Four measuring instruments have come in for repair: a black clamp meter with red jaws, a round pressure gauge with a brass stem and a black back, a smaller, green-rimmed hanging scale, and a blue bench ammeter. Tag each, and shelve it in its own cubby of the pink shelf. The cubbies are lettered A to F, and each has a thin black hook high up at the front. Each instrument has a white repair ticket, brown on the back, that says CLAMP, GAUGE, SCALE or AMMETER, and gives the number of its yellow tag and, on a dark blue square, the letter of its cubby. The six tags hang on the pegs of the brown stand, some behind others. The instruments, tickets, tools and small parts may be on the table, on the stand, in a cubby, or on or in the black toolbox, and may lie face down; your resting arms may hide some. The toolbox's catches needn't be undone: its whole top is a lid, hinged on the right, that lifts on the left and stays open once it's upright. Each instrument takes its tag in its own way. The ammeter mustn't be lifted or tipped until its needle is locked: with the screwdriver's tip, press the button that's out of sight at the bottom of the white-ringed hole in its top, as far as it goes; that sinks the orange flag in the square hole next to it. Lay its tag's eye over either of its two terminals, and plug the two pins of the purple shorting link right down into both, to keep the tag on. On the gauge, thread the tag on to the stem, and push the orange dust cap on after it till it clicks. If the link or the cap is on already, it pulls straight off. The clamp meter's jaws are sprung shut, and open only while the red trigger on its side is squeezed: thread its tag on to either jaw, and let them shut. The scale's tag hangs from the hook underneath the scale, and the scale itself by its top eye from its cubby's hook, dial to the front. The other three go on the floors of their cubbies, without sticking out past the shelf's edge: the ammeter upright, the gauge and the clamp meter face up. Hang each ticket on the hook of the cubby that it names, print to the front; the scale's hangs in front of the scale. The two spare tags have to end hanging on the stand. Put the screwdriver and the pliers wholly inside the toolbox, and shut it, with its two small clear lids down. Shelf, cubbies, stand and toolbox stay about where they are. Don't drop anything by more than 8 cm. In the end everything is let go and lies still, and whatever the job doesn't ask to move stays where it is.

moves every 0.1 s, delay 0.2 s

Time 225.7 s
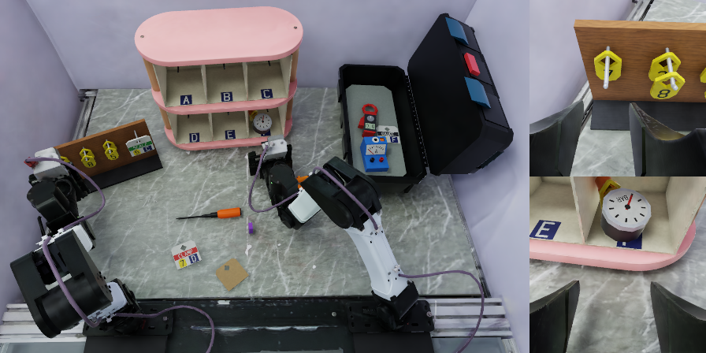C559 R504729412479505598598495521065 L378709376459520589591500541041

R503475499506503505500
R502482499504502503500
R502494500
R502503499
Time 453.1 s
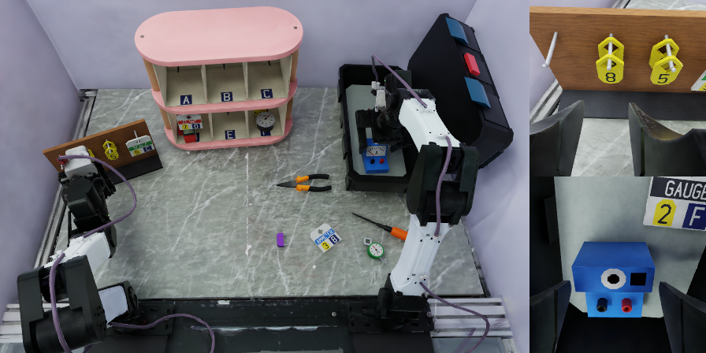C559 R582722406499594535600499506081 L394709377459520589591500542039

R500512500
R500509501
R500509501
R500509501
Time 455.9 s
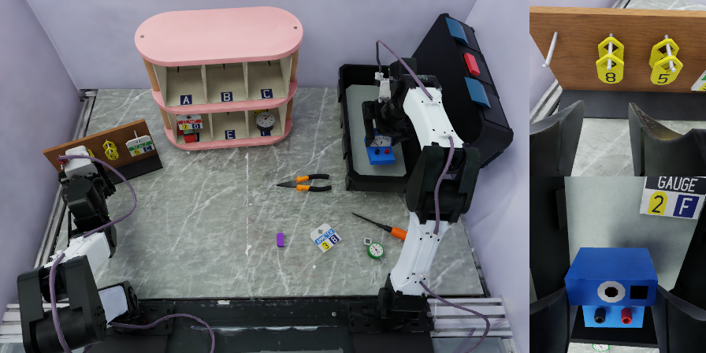C559 R582710406498594533600500507062 L394709377459520589591500542039

R491488487498504500490
R483489479498507500490
R472485474499507500490
R463480468501505499490
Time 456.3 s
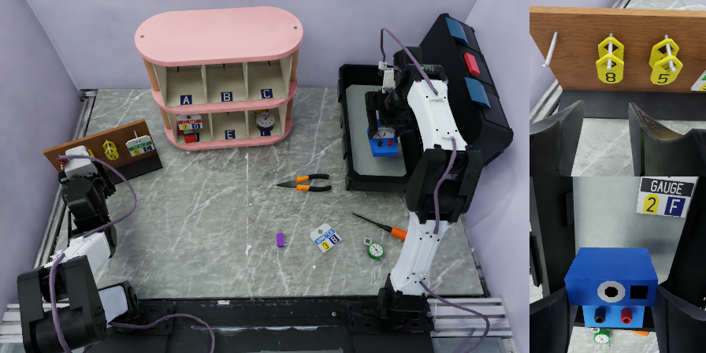C559 R581707405498595531600501504062 L394709377459520589591500542039

R459472469503504499490
R459472471505504498490
R461476474505505499490
R461484473504505498490
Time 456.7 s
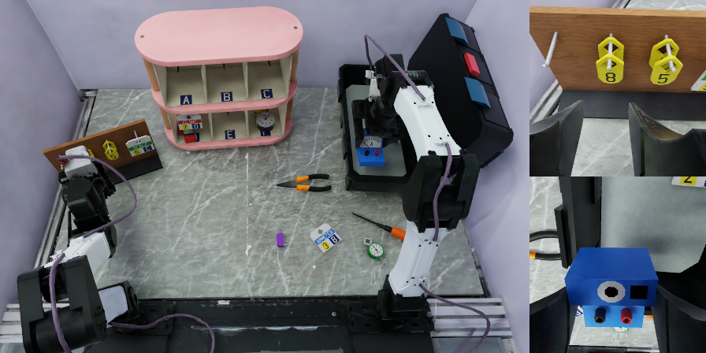C559 R569704397498595531600501504062 L394709377459520589591500542039

R472487480503505499490
R471489483504505499490
R470489485505506499490
R463490482505505499490
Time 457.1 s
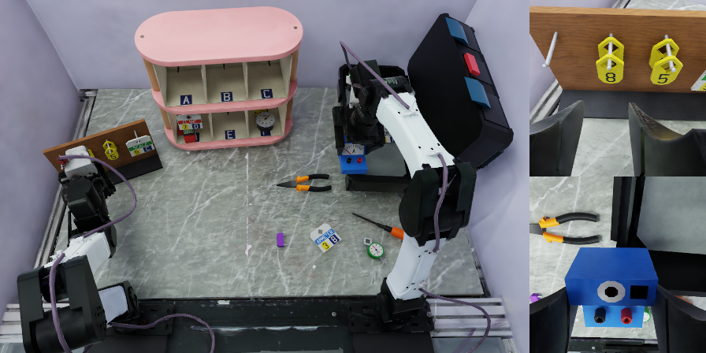C559 R558704391498595530600500505062 L394709377459520589591500542039

R467488486506504500490
R467489488507504501490
R468492490507506501490
R463494489507505501490
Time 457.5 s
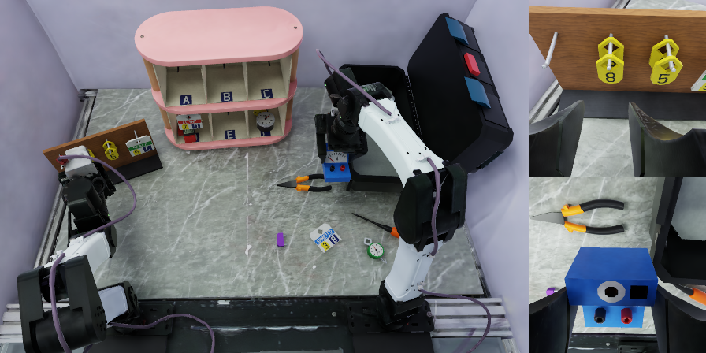C559 R547705385499596529600500505062 L394709377459520589591500542039

R467493491507504501490
R465496492507504501490
R467500494506505501490
R463503493506506501490
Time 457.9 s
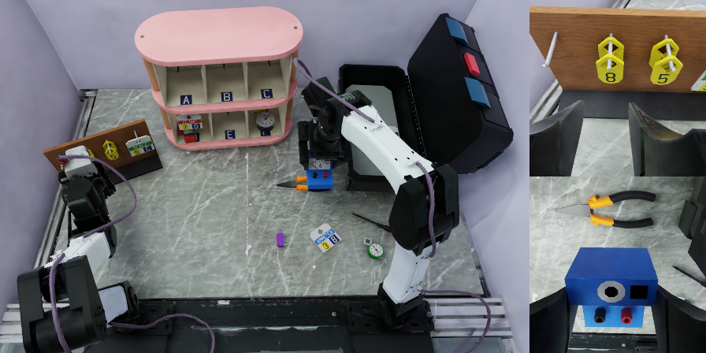C559 R536707381498595530600501505062 L394709377459520589591500542039

R466504494505505501490
R466511495503505500490
R466515496503505499490
R462518496503505499490
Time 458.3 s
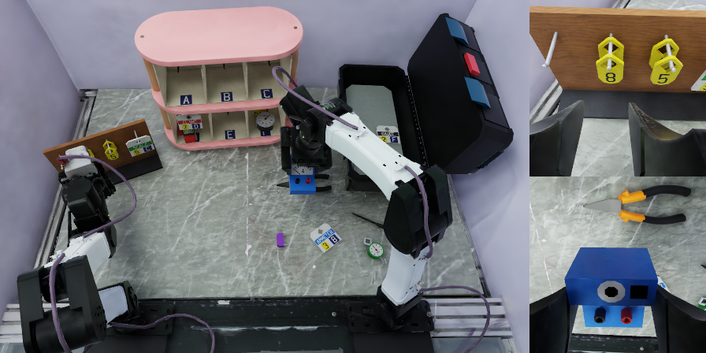C559 R524710378497595532600502504062 L394709377459520589591500542039

R466512498504504500490
R465510500505504501490
R465509504506504502490
R459511505506503502490
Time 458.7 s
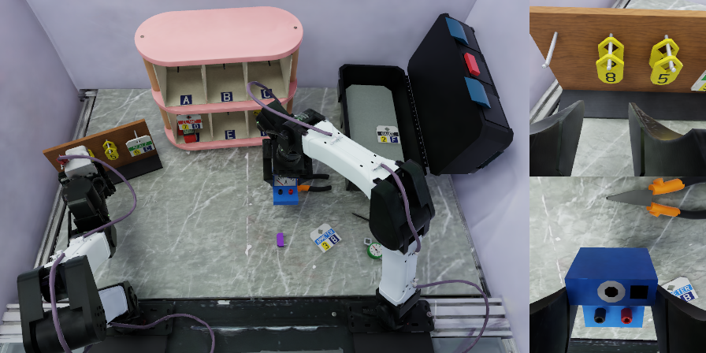C559 R515717374498596529600501504062 L394709377459520589591500542039

R463507505506503502490
R462508508507502502490
R462508511508501503490
R460510514508501503490
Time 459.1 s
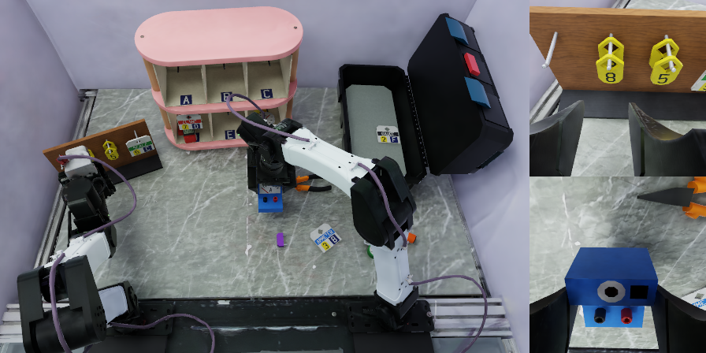C559 R506724373499596528600500504062 L394709377459520589591500542039

R463509513508500503490
R471510510507501502490
R480508508506502501490
R484506508506502501490
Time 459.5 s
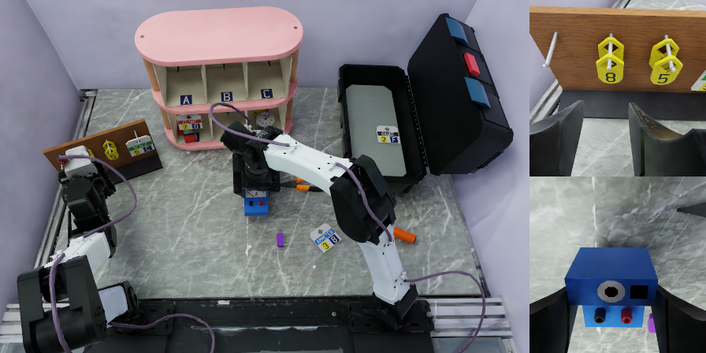C559 R497731374497596529600501507062 L394709377459520589591500542039

R486505508506502501490
R487503507506502501490
R490500506505502500490
R493500504505502500490
